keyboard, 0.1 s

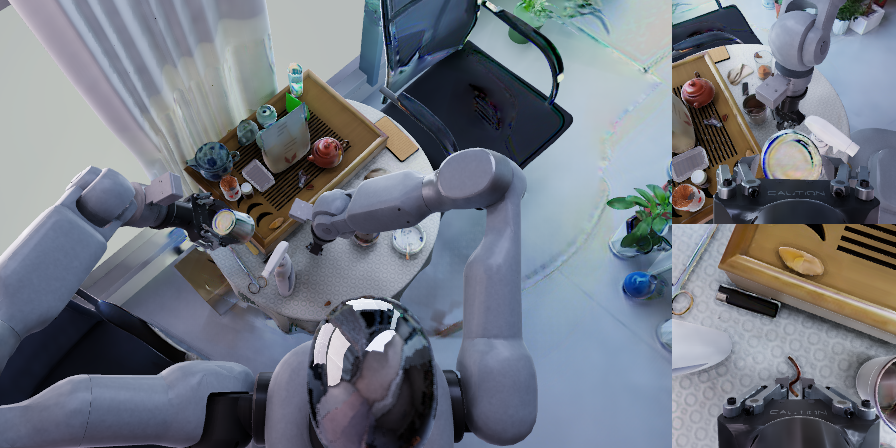R -32 1290 416, -15 99 6, 41 0 91, 12. L -194 979 361, 56 82 15, 25 0 -97, 70. Camera 1311, 2 94 35, 100 -2 0

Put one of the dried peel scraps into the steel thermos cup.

R> d6 r22 w6 q2 x12 L> x20
